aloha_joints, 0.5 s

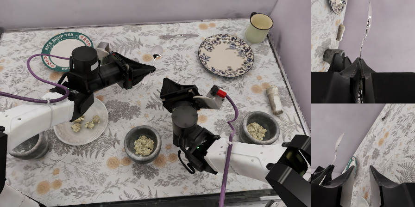R joints 48 97 39 51 48 66, 371 -47 159, 100 -1 -7, -7 -50 -87, 26. L joints -23 98 56 27 29 -93, 395 15 200, 60 -77 -23, 28 -7 96, 2. Camera -11 -11 746, 47 1 -88, 2 -100 0
[-0.406, 1.710, 0.972, 0.470, 0.498, -1.626, 0.02, 0.841, 1.686, 0.674, 0.892, 0.844, 1.145, 0.28]

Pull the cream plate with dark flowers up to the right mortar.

[-0.367, 1.728, 1.109, 0.126, 0.738, -1.605, 0.00, 0.724, 1.705, 0.818, 0.618, 0.728, 0.573, 0.28]
